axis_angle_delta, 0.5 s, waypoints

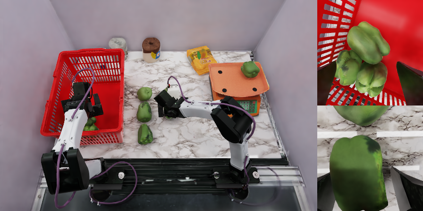R 331 -25 21, 61 -3 -79, 3 -100 6, 87. L 258 396 124, 44 39 -81, 40 -89 -22, 103. Camera -159 45 959, 49 0 -87, 0 -100 0

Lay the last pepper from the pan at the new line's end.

right position: -2.3 -3.1 12.7; rotation: 0.39 -0.22 0.90 4.9; gripper: 10.4
left position: 0.0 0.0 0.0; rotation: 0.39 -0.75 0.54 0.1; gripper: 10.4
